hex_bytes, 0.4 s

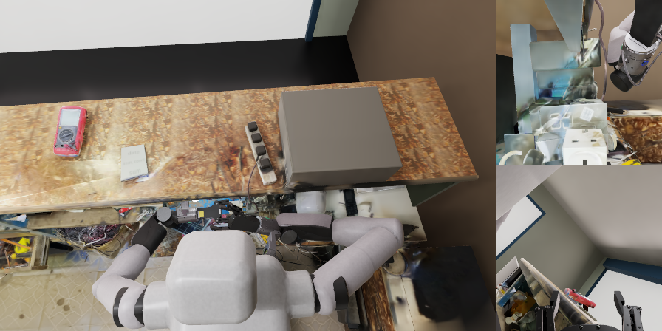R -93 862 226, -86 -51 5, 41 -62 67, 70. L -71 1113 322, 99 -4 10, 10 1 -100, 50. Camera 1218, 0 91 42, 100 0 0

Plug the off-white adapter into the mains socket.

80080080080080080000C8018067FB800800800E49
